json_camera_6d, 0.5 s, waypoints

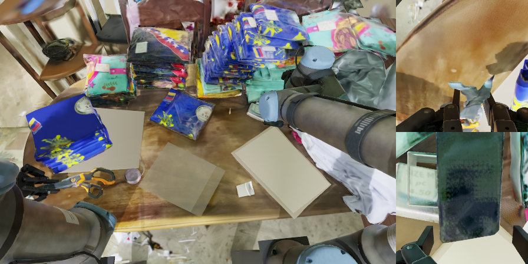R 311 -56 833, -3 46 89, 96 25 -10, 87. L -469 178 690, 47 24 85, -37 -82 44, 28. Camera 766, 4 -48 -87
{"right": {"position": [0.311, -0.056, 0.833], "rotation": [0.271, -0.854, 0.445, 0.962, 0.254, -0.100], "gripper": 0.087}, "left": {"position": [-0.469, 0.178, 0.690], "rotation": [-0.800, 0.521, 0.297, -0.371, -0.819, 0.437], "gripper": 0.028}}

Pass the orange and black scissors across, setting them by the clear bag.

{"right": {"position": [0.307, -0.047, 0.854], "rotation": [0.271, -0.853, 0.445, 0.962, 0.254, -0.100], "gripper": 0.087}, "left": {"position": [-0.470, 0.195, 0.720], "rotation": [-0.800, 0.522, 0.297, -0.372, -0.819, 0.437], "gripper": 0.000}}
